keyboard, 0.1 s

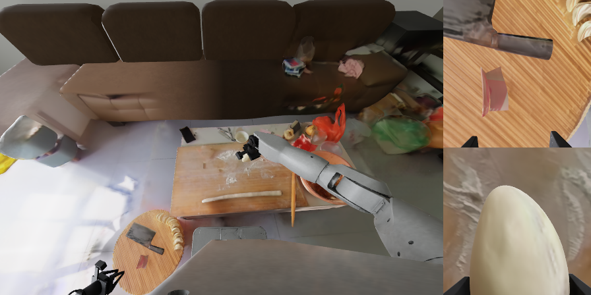R 188 816 427, 1 100 6, -42 -5 91, 56. L -515 933 -179, 37 85 38, 93 -33 -16, 42. Base. Camera 1376, 0 86 52, 100 0 0

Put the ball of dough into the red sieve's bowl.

R> d14 w3 e1 x10 L> z2
